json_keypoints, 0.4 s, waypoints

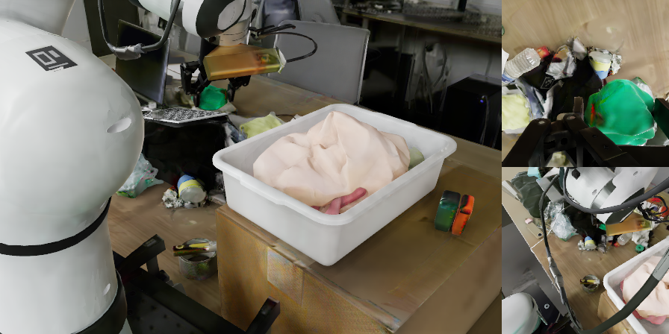R 519 308 357, 16 35 -92, -90 43 1, 67. Camera -128 -343 721, 66 56 -50, 65 -76 0
{"arm": {"points": [499.5, 266.3, 467.7, 557.8, 289.7, 356.6, 479.3, 327.2, 357.4]}}

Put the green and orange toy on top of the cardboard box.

{"arm": {"points": [471.4, 101.0, 561.7, 508.8, 131.2, 449.2, 464.5, 148.8, 449.3]}}
